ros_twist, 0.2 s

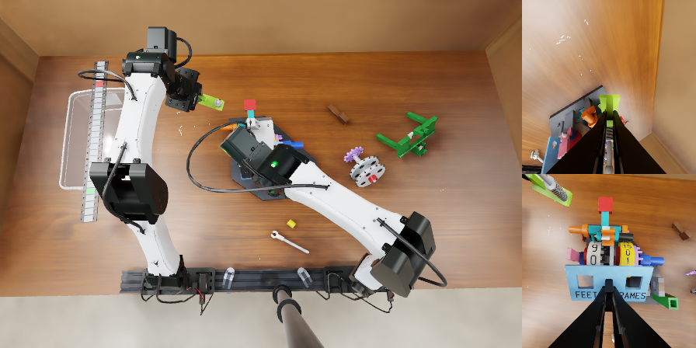R 302 21 190, 51 6 -86, 9 -100 -2, 10. L 482 190 183, 31 -25 -92, 87 -31 38, 10. Camera 29 18 894, 30 0 -95, -1 -100 -1

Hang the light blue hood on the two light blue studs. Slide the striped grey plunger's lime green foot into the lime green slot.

right_twist: {linear: {x: 0.002, y: -0.003, z: -0.030}, angular: {x: 0.00, y: 0.00, z: 0.00}}
right_gripper: {position: 0.000}
left_twist: {linear: {x: -0.003, y: -0.012, z: -0.028}, angular: {x: -0.05, y: 0.11, z: 0.12}}
left_gripper: {position: 0.000}
